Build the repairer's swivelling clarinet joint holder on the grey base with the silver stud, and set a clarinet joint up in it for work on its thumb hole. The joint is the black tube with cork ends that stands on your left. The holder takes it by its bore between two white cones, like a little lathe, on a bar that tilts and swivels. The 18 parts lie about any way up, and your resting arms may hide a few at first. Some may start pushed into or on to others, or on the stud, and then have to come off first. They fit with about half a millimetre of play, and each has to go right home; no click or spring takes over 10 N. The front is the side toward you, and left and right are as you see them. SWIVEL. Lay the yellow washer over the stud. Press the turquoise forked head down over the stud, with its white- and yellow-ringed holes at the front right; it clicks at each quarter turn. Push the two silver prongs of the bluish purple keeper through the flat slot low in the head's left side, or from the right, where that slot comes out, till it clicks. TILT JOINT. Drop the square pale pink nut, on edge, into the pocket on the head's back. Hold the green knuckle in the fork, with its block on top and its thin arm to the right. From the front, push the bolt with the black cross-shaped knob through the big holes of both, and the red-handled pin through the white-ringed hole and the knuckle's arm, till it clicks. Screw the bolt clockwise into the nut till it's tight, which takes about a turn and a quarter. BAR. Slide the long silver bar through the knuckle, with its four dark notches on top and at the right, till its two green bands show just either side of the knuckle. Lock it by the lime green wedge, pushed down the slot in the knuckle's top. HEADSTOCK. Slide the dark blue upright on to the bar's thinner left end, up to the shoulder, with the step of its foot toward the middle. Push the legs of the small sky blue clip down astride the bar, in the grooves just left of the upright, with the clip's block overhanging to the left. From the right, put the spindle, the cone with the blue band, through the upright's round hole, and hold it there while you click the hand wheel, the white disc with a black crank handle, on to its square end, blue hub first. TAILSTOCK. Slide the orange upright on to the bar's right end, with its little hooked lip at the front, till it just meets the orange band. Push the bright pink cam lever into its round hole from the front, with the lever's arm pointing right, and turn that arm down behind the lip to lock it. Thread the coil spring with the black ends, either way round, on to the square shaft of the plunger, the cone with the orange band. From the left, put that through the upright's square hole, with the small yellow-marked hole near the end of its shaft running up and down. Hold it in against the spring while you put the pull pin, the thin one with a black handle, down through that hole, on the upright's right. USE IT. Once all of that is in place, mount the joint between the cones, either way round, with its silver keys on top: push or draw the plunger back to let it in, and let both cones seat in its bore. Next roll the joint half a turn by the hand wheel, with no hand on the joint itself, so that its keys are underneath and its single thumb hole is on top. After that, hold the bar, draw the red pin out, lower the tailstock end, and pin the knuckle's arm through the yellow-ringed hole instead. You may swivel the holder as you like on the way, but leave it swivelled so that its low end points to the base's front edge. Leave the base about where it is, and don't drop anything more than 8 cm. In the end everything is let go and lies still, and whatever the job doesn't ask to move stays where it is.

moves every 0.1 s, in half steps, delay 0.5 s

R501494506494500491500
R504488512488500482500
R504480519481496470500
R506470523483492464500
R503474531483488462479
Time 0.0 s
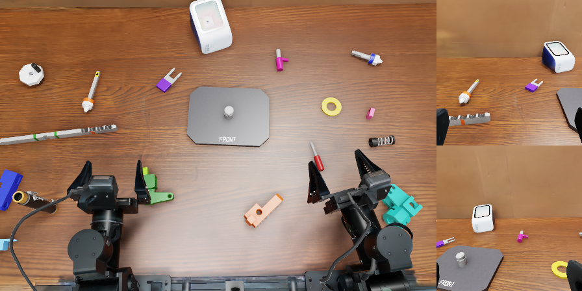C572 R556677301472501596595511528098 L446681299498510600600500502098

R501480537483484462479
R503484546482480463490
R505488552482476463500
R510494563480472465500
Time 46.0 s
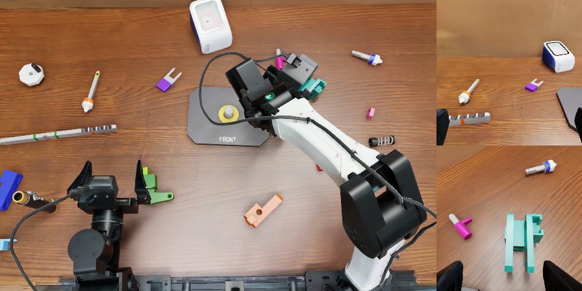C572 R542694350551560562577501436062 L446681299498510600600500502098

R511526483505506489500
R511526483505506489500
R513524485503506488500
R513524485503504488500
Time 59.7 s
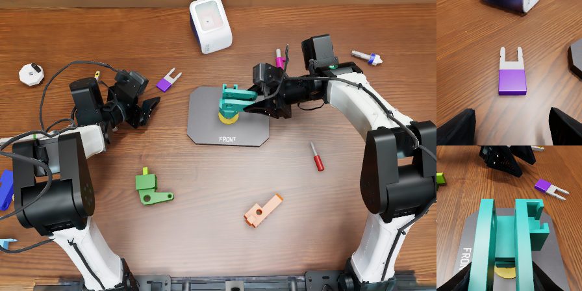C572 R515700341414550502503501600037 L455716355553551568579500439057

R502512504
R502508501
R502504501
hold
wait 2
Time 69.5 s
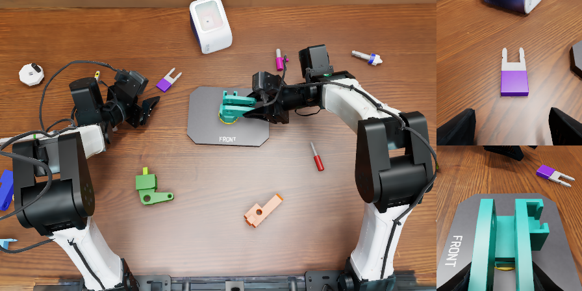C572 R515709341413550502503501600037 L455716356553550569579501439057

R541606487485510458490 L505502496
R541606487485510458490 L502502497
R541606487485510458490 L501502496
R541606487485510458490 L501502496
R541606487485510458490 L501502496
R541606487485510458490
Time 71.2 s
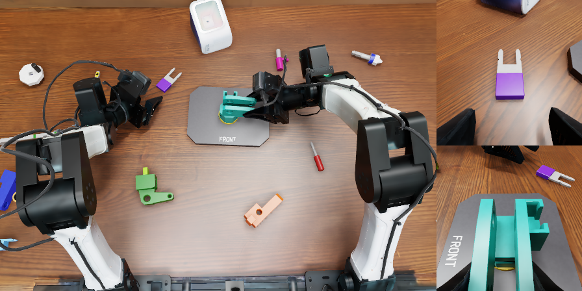C572 R515709341413549502503501600037 L457717356553551568579500439057

R541606487485510458490 L509508533
R541606487485510458490 L506506533
R541606487485510458490 L505502532
R541606487485510458490 L505502532
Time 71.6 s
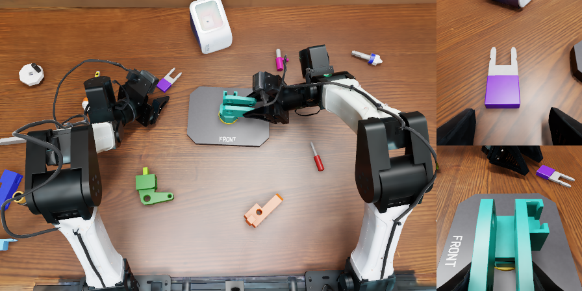C572 R515709341413549502503501600037 L460721358553552567579499439057

R541606487485510458490 L506502531
R541606487485510458490 L504502527
R541606487485510458490 L501502523
R541606487485510458490 L499502519
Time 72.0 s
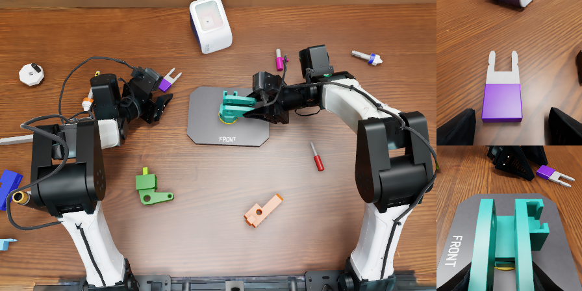C572 R515709341413549502503501600037 L462723361553552567579499439057

R541606487485510458490 L499502519
R541606487485510458490 L499502519
R541606487485510458490 L498502518
R541606487485510458490 L499502512
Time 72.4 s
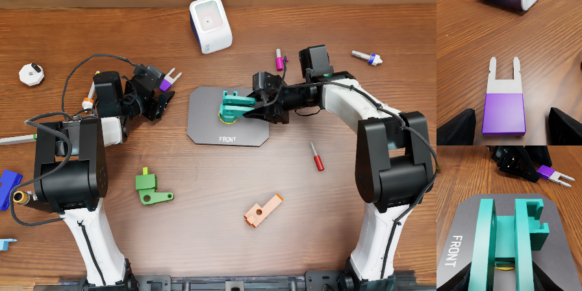C572 R515709341413549502503501600037 L463723363553551568579499439057

R541606487485510458490 L498502506
R541606487485510458490
R541606487485510458490
R541606487485510458490
R541606487485510458490
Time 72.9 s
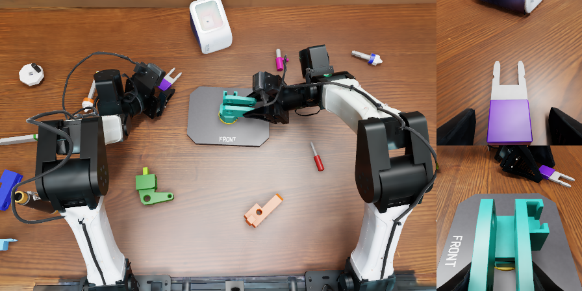C572 R515709341413549502503501600037 L463723365553551568579500439057

R541606487485510458490 L500500500500500500460
R541606487485510458490 L500502500500500500460
R541606487485510458490 L499502497500500500465
R541606487485510458490 L500500500500500500472
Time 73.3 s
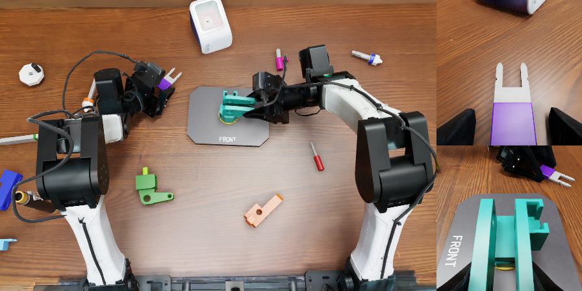C572 R515709341413549502503501600037 L463723365552551569579500439057

R541606487485510458490 L501502498500500500472
R541606487485510458490 L501500498500500500472
R541606487485510458490 L501502498
R541606487485510458490 L501502498
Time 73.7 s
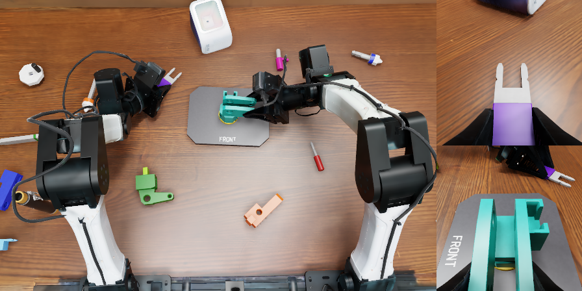C572 R515709341413549502503501600037 L463723365552550569579500439029

R541606487485510458490
R541606487485510458490
R541606487485510458490
R541606487485510458490
R541606487485510458490
R541606487485510458490
R541606487485510458490 L500490500
R541606487485510458490 L500476500
R541606487485510458490 L500460500
R541606487485510458490 L500444500
R541606487485510458490 L507438500501512506490
R541606487485510458490 L514436500502524511490
R541606487485510458490 L521436497504536515490
R541606487485510458490 L530436491509546516490
R541606487485510458490 L533432487513552513490
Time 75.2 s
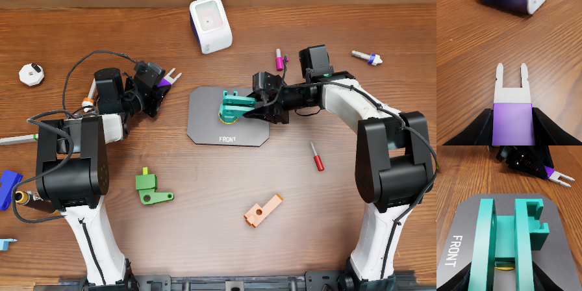C572 R515709341413549502503501600037 L463723365552552568579499439030

R541606487485510458490 L536428483515556510490
R541606487485510458490 L535426480518558505490
R541606487485510458490 L534426482522558500490
R541606487485510458490 L536438479523558494490
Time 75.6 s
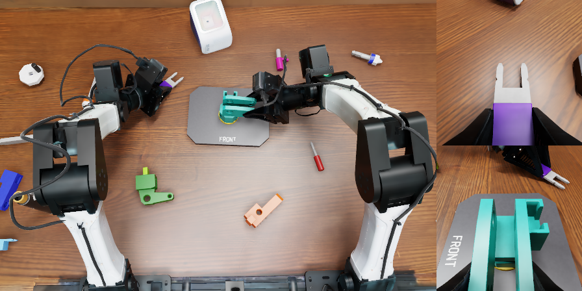C572 R515709341413549502503501600037 L464721362556561556574494433029

R541606487485510458490 L538450473521558490490
R541606487485510458490 L539470468520558485490
R541606487485510458490 L539478468521558480490
R541606487485510458490 L538486470524554475490
